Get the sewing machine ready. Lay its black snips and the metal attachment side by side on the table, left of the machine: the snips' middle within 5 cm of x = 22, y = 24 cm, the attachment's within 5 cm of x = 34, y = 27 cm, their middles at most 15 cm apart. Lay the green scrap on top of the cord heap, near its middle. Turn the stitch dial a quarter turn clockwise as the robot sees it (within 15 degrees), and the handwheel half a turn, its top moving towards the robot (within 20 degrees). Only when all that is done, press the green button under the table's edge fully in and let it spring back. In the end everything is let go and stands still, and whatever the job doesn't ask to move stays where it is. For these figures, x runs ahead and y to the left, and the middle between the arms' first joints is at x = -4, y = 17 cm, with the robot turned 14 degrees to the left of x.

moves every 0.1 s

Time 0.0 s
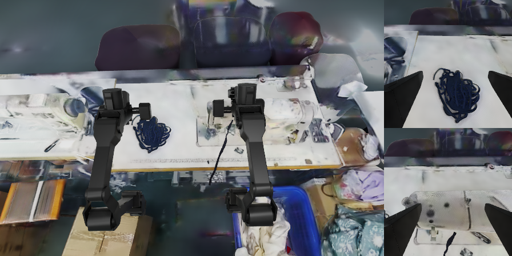C562 R541677372495567574600503504087 L435678368499566575600498503087

R503493489500500500493
R507485478500500500494
R511476467500500500490
R512471461500500500492
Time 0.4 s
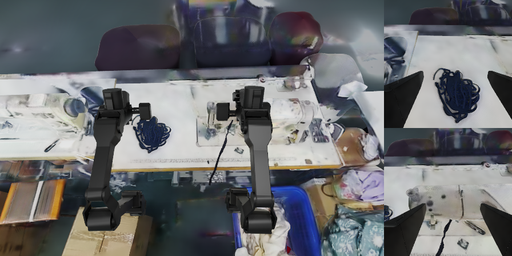C562 R543672365495567574600503504074 L435678368499566575600498503086

R510477467500500500492
R507484477
R503493490
R501497497
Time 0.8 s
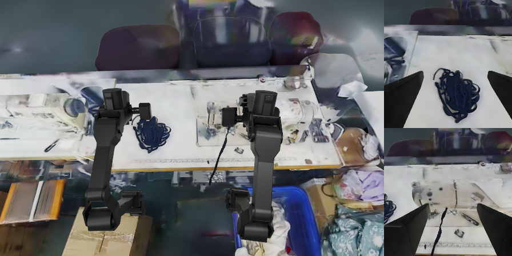C562 R546664355495567574600504504065 L435678368499566575600498503086

hold
hold
hold
R500503501
R503512503499503501500
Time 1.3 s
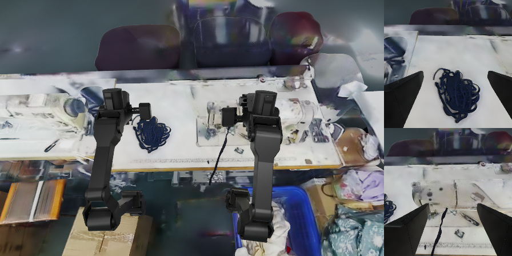C562 R546665355495567574600504504065 L435678368499566575600498503086

R505526505496506502500
R507539506494509502500
R509550506493511503500
R510559503493513503500
